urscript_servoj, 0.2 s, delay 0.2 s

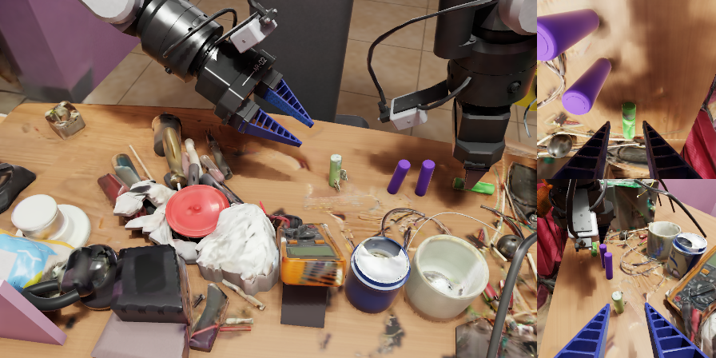R joints -23 -51 69 -100 9 -8 -52, 264 0 104, 31 87 -39, 94 -34 0, 39. L joints -43 54 -75 -107 42 76 116, 259 242 34, 3 14 -99, -99 15 -1, 38. Camera 674 4 501, -63 -8 -78, -11 99 -1
servoj([-0.4030, -0.8919, 1.2080, -1.7379, 0.1572, -0.1454, -0.9002]) # right
rq_move(158) # right
servoj([-0.7587, 0.9383, -1.3025, -1.8709, 0.7380, 1.3195, 2.0171]) # left
rq_move(160) # left

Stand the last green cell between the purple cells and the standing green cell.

rq_move(156) # right
servoj([-0.7497, 0.9237, -1.3103, -1.8420, 0.7292, 1.3019, 2.0234]) # left
rq_move(158) # left
